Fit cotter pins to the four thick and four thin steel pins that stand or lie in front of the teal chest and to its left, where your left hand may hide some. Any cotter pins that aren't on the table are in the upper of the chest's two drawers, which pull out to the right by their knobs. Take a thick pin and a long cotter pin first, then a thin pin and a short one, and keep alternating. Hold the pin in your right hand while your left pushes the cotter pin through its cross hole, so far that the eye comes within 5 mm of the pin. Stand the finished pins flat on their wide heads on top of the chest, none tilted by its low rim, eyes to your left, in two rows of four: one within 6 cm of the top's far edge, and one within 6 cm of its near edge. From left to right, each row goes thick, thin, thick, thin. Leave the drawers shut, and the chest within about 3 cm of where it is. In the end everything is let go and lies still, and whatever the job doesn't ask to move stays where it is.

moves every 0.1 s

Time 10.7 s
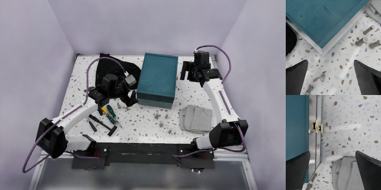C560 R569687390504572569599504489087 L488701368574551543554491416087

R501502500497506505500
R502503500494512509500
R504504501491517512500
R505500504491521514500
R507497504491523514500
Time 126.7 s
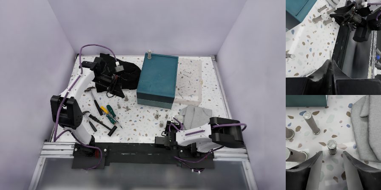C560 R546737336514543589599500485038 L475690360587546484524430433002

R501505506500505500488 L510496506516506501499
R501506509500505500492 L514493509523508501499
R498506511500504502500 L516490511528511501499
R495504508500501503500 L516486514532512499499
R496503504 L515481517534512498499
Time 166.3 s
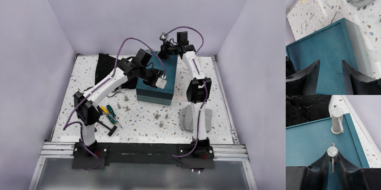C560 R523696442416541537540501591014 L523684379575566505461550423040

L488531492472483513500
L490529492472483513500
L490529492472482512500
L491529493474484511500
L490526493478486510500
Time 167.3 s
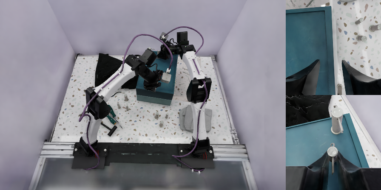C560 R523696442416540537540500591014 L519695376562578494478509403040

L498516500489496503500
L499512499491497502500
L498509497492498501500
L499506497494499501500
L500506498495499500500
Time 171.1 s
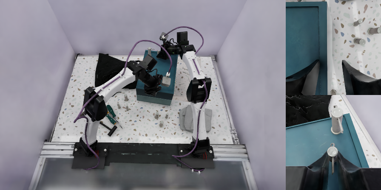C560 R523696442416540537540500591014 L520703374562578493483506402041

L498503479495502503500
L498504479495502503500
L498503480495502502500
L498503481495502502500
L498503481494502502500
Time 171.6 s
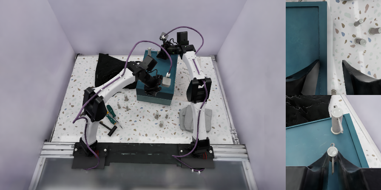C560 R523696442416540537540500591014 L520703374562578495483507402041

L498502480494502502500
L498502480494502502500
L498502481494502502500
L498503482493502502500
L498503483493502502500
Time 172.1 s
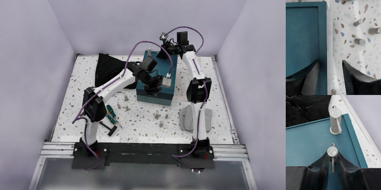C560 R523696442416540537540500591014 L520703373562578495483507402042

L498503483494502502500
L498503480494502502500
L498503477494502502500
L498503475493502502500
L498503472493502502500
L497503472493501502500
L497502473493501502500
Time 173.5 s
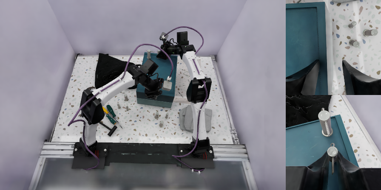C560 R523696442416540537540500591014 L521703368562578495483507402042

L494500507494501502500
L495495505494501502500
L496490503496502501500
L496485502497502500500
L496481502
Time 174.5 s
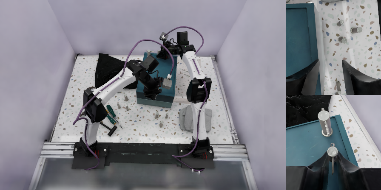C560 R523696442416540537540500591014 L518697364559579485480496402042

L503501518505499498500
L503500518505499498500
L503500516505499498500
L503499514505499498500
L500498511504499499500
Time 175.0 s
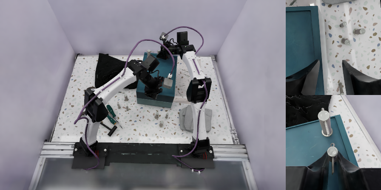C560 R523696442416540537540500591014 L520698366560579486480498402042

L499499508
L499499505
hold
hold
L499501499
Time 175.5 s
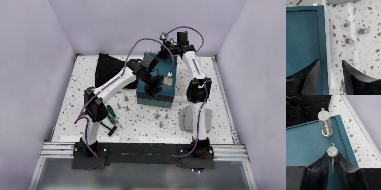C560 R523696442416540537540500591014 L520697368561579489481501402042

L499501498
L499501498
L499501498
L499501498
L499501498
L499501498
L499501498
L499501498
L499501498
L499501498
R498504502499501499490 L491494497499499500500
R497507503499502498490 L482488495499497499500
R496509505499503498490 L469489490499495497500
R495509505499503497490 L458488485500494496500
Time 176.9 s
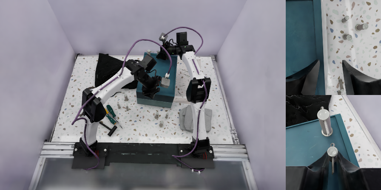C560 R523698442417541537540501591014 L514699366558580488483497401042

R496508506499503497490 L462484485501494493500
R497507506500503497490 L467481487503495490472
R500505505500503498490 L470486487503495490472
R501504503500503498490 L469494486501495491480
R501505503499503498490 L468494485501494491500
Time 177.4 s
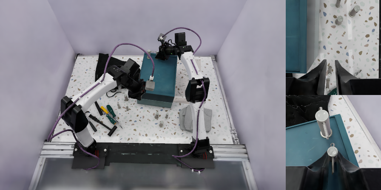C560 R521699443417542537541500591014 L497697360562578494492499400014

R501504502499503498490 L468493485502495490500
R501504502499503498490 L469493485502495491500
R501504502499503498490 L468493485502495491500
R501504502499503498490 L467494485502496491500
R501504501 L477496488501498492500
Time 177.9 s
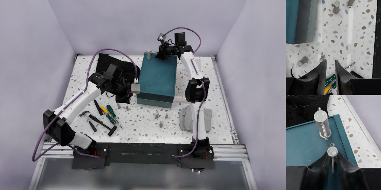C560 R521699444418542538542500591014 L481697355567574501502500400014

R501504501499502499515 L480497489501499493500
R502504500499501499515 L484498488501500494500
R502504499499501499514 L488501488500500495500
L493499491500501496500
R503497498 L500497493500503496500
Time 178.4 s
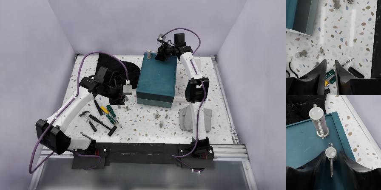C560 R522701445419544539544500590027 L475696353570572505505501400014

R507495496 L502499494499503497500
R509494495 L502500494499502497500
R509493494 L502500495499502498500
R517487491499500501500 L501500495
R528482489498501501500 L501499497
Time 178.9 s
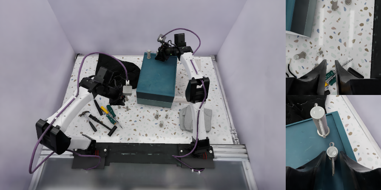C560 R522701444419544539544500590028 L476696352571571503503501400014

R540478485501505499500 L500500498
R549475482505507497500
R544474482508507497500
R543472487510506494500
R542472493511505492500
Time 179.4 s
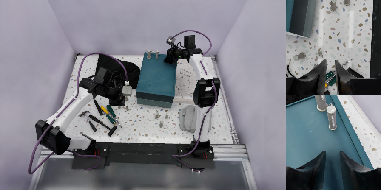C560 R537698436425548545551500586028 L476696352571570502502501400014

R543476492509504491500
R548480488504502489485
R551483484500500488485
R549484483498498488489
R548490484496497487500
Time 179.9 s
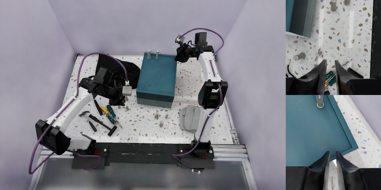C560 R553692433433555549554491584013 L476696352571570502502501400014

R547504484493496486500
R543520484489496486500
R539539486487496486500
R535547487487497486500
R531545490489497486500
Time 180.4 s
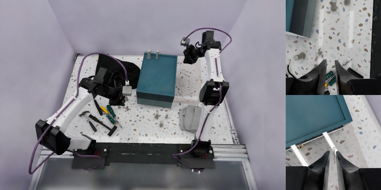C560 R567698429442570541550490586013 L476696352571570502502501400014

R524539496493497488500
R518534500496498490500
R514529502498498492500
R511527502498498494500
R508519504500498496500
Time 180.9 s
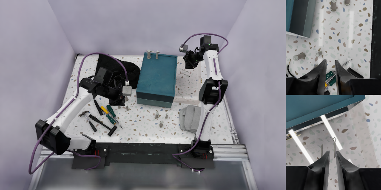C560 R571709428450579536547491588013 L476696352571570502502501400014

R505516506501498497500
R502517505
R501516505
R500516505
R500514505501499499500
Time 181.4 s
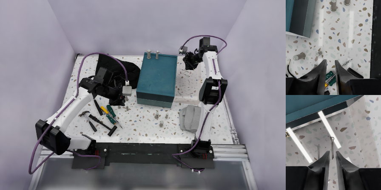C560 R572713429452580536547490588013 L476696352571570502502501400014

R499515504
R500510504
R499505504
R498500504
R498500503
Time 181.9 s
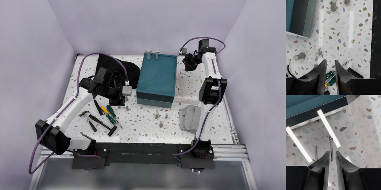C560 R573717429453580536547489587013 L476696352571570502502501400014

R498500501
R498501501
hold
hold
hold
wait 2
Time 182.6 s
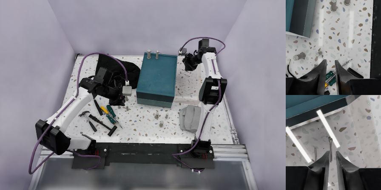C560 R573716430453580536547488588013 L476696352571570502502501400014

hold
hold
hold
R501503499
R503505497
R503508497
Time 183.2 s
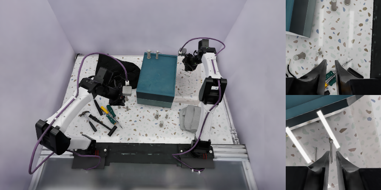C560 R572718429452580535546489588013 L476696352571570502503501400014

R503509497
R503506499
R504508500
R506508499
R507507499500501497500
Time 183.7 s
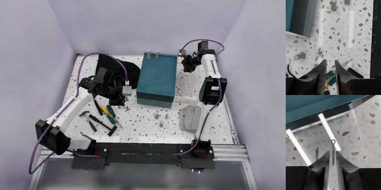C560 R571719429448578536545489589013 L476696352571570502503501400014

R508508499499501496500
R508508499499502496500
R509508498499502496500
R509508498499502496500
R508508498498502496500
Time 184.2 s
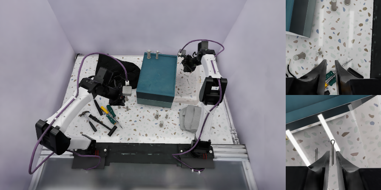C560 R571719429448577536545489589013 L476696352571570502503501400014

R508508498498502496500
R508508498498502496500
R508508498498502496500
R508508498498502496500
R508508498498502496500
R508508498498502496487
R508508498498502496487
R507507498498502496494
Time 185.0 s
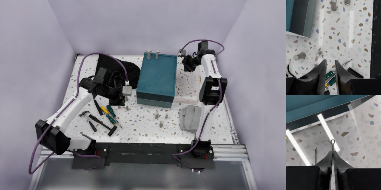C560 R571719430448578536545488589004 L476696352571570502503501400014

R507507498498501496500
R506507497498501497500
R506507498498501497500
R506502497498501497497
R506496497498501497497
R505486493495501498497
R504476489493501499497
R497462477492500502497
R489451463493498505497
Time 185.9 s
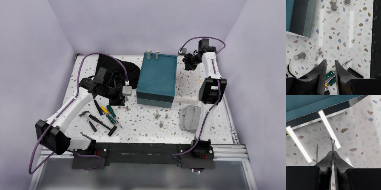C560 R572716428451581533545491589004 L476696352571570502503501400014

R482448447496498507497
R476439439501497508497
R479440452505498507497
R479439465510498507497
R477452470510498508497
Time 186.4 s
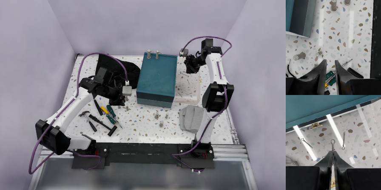C560 R568702411448580531544494590004 L476696352571570502503501400014

R475467462505498508497
R474466460506498508497
R472458463508497508497
R472457462509497509497
R470461461507497509497
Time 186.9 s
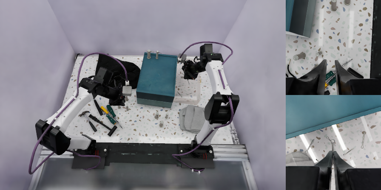C560 R561696396445578531541493591004 L476696352571570502503501400014

R470468459505497509497
R469472459503497509497
R468475459502496509497
R467478458500496509497
R467480458499496509497
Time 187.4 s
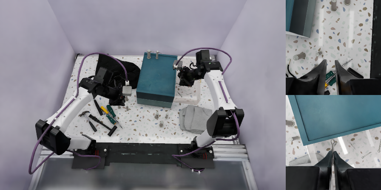C560 R551692381441575529536493593004 L476696352571570502503501400014

R466485458498495508497
R466488458497495508497
R465491459497494507497
R465497462497494506497
R465501465498493505497
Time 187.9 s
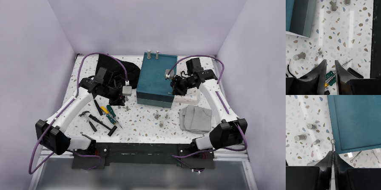C560 R539693365436575518527499596004 L476696352571570502503501400014

R466505468499493504497
R467509473501493502497
R468512477502493501497
R469514481503493501497
R470516486505493500497
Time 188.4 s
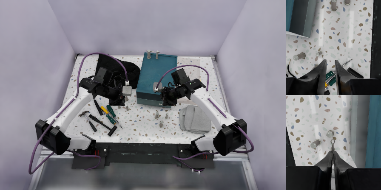C560 R526703353436577506513503599004 L476696352571570502503501400014

R470518489506493500497
R469519491507493500497
R469520494507493500497
R468523496507493500497
R468526498507493500497
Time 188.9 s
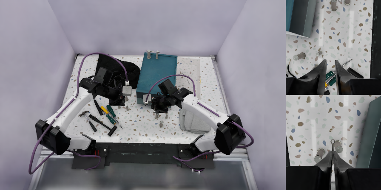C560 R516715347440580501498498600004 L476696352571570502503501400014

R468529498507493500497
R468528499507493501497
R467526500507493502497
R474514503506496503497
R475512504505497504497
